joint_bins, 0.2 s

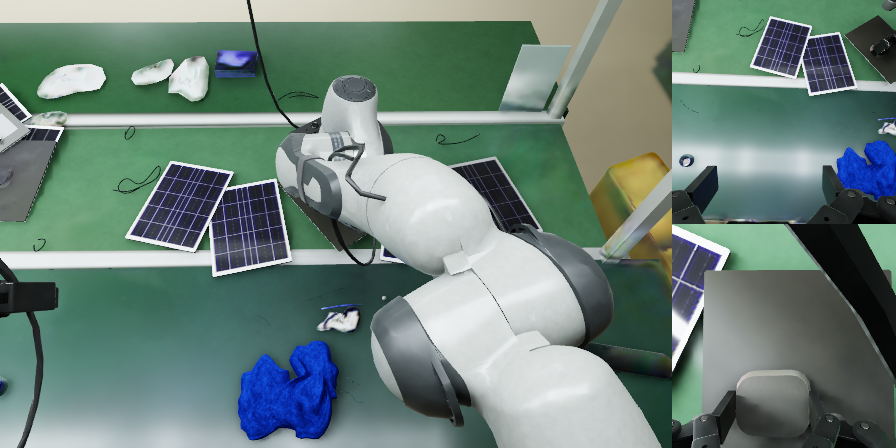R joints 27 59 -11 -67 19 135 -28, 755 -5 52, 15 12 -98, 59 -80 -1, 63. L joints 7 -62 6 -161 0 125 7, 345 336 407, 45 -2 -89, 3 -100 4, 88. Camera 115 -12 877, 57 -1 -82, -1 -100 0

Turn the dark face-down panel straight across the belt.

134 136 118 141 128 123 168 139 128 128 128 128 128 128 128 253
